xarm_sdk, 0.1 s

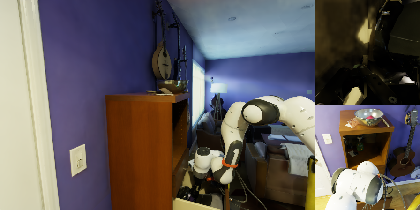R 617 -121 -30, 25 -25 -93, -35 87 -33, 58. Camera 142 705 643, 70 -70 -12, -71 -70 -2
arm.set_servo_cartesian([617.0, -120.7, -29.7, -160.4, 7.6, -155.3])
arm.set_gripper_position(565)

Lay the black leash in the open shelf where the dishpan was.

arm.set_servo_cartesian([622.6, -121.8, -48.0, -160.5, 7.6, -155.3])
arm.set_gripper_position(562)
